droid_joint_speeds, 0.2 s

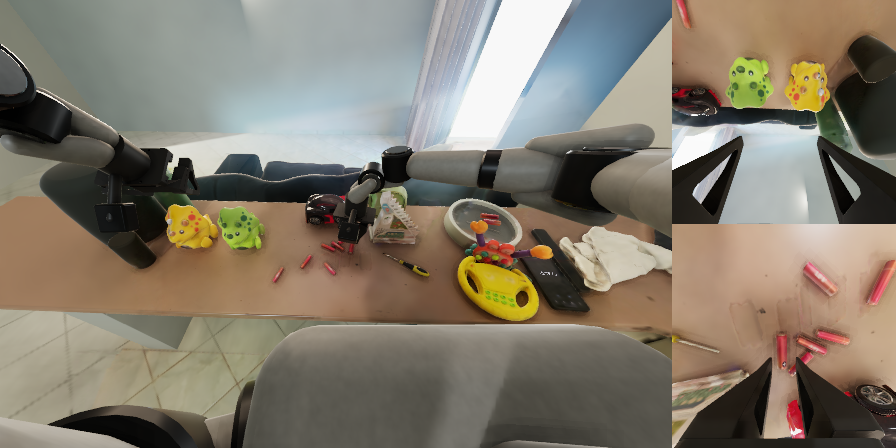R joints -65 25 -73 -87 -17 -24 -76, 442 13 33, -16 4 -99, 24 97 0, 28. L joints -93 91 -81 -105 -75 -54 -10, 408 387 228, 46 2 -89, -3 100 1, 90. Torso joints 709. Base. Camera 64 61 491, 69 -1 -73, 0 -100 0

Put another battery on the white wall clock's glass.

[0.07, -0.02, 0.00, 0.07, -0.07, -0.04, 0.04, 0.67, 0.00, 0.00, 0.00, 0.00, 0.00, 0.00, 0.00, 0.00, 0.000, 0.000, 0.000, 0.00]
